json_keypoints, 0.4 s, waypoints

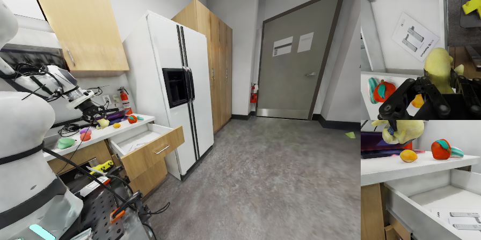R 230 380 309, 35 -1 -94, -93 4 -35, 42. Camera 193 -447 452, 62 72 -31, 72 -68 -15
{"arm": {"points": [188.1, 381.9, 420.9, 259.2, 379.1, 319.5, 201.6, 381.3, 297.7]}}

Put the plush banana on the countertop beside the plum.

{"arm": {"points": [43.0, 461.9, 456.2, 94.2, 462.5, 347.2, 74.2, 462.2, 339.8]}}
